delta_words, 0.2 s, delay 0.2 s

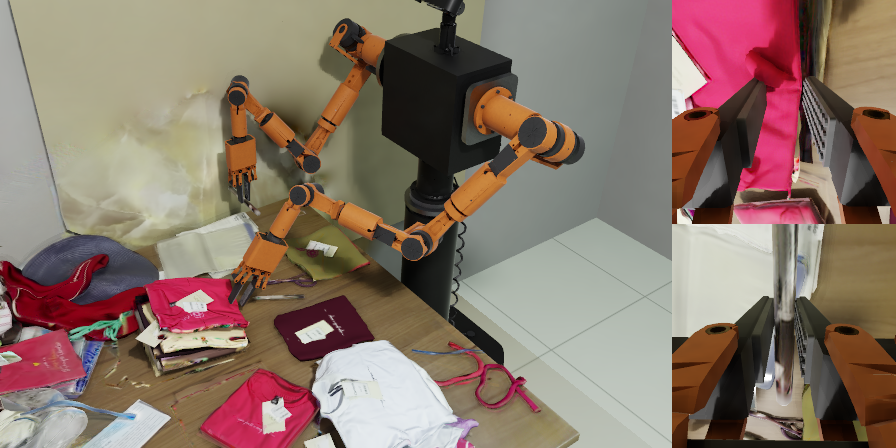R -277 1180 1872, -1 100 0, 82 1 57, 14. L -252 1226 1453, -50 84 -19, 78 54 32, 25. Camera 1321, 0 56 83, 100 0 0

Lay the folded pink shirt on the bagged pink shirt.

R close 14 L right 1 up 6 near 4 ccw 1 close 25
